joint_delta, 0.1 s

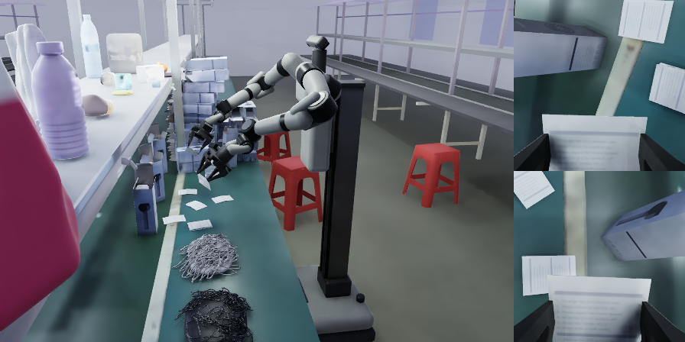R joints -40 58 -54 -110 2 14 -27, 556 -110 201, 49 51 -71, 84 -6 54, 52. L joints -34 74 -55 -129 5 45 -4, 518 246 204, 71 -1 -70, -68 -26 -69, 52. Torso joints 640. Base. Camera 521 1664 733, -13 -93 -34, -99 14 0

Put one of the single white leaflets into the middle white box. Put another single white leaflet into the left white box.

R514500523497560509521495 L525501546500595492565495 B500500500
